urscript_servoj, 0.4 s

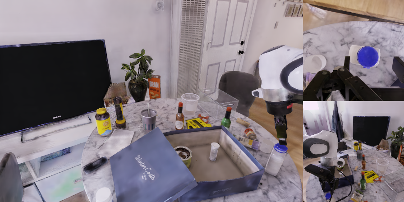R joints -10 -8 -3 -163 -12 137 -15, 262 -86 173, -34 -7 -94, -20 98 0, 67. Camera 265 607 583, 65 -62 -44, -70 -72 -2
servoj([-0.1715, -0.1412, -0.0573, -2.8396, -0.2118, 2.3911, -0.2570])
rq_move(60)

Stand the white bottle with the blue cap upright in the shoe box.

servoj([-0.1820, -0.0005, -0.0700, -2.8505, -0.2525, 2.5401, -0.2280])
rq_move(59)
